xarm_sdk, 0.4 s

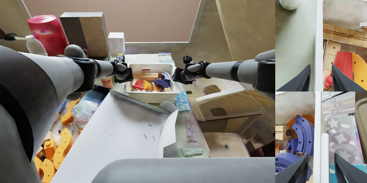R 670 -171 95, 64 21 -73, -3 -95 -30, 40. L 681 110 91, 63 -24 -74, -4 -96 28, 32. Base. Camera 63 62 608, 70 -1 -71, -1 -100 1
right.set_servo_cartesian([670.4, -171.0, 95.5, -157.7, -37.4, -15.8])
right.set_gripper_position(378)
left.set_servo_cartesian([681.1, 109.9, 90.8, 159.0, -37.5, 11.0])
left.set_gripper_position(303)
base.move(0.0, 0.0, 0.0)

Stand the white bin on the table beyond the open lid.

right.set_servo_cartesian([664.2, -162.4, 95.3, -157.5, -36.9, -14.8])
right.set_gripper_position(393)
left.set_servo_cartesian([668.7, 103.5, 105.6, 158.5, -37.0, 10.5])
left.set_gripper_position(309)
base.move(-0.1, 0.1, 0.0)
